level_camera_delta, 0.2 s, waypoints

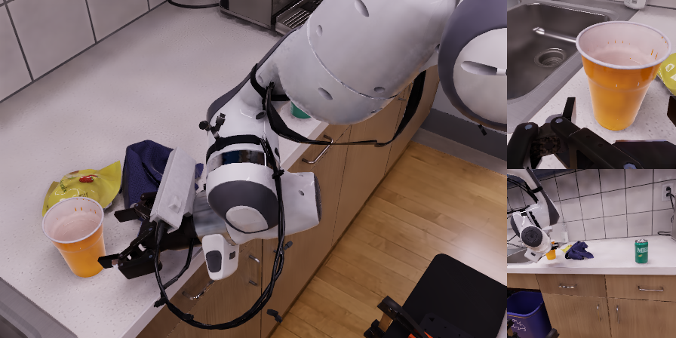R -229 684 528, -93 37 7, 8 1 100, 87. Camera 949, 0 71 71, 100 0 0

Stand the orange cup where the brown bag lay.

R459513508501500498499
